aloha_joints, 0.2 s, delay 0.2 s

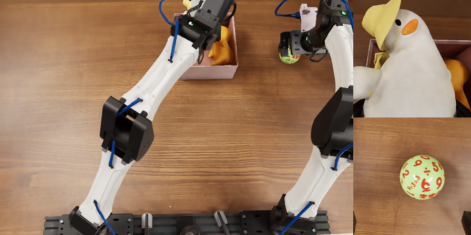R joints -12 125 109 -54 -4 -13, 495 -342 118, 33 1 -94, 3 -100 0, 94. L joints -34 140 138 -49 -21 -27, 540 -47 181, 68 -3 -73, -1 -100 4, 64. Camera 39 30 893, 30 -1 -95, -3 -100 0
[-0.599, 2.448, 2.406, -0.859, -0.372, -0.476, 0.67, -0.209, 2.177, 1.899, -0.950, -0.077, -0.226, 0.99]

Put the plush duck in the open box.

[-0.597, 2.477, 2.236, -0.717, -0.368, -0.476, 0.24, -0.209, 2.177, 1.899, -0.950, -0.077, -0.226, 1.00]
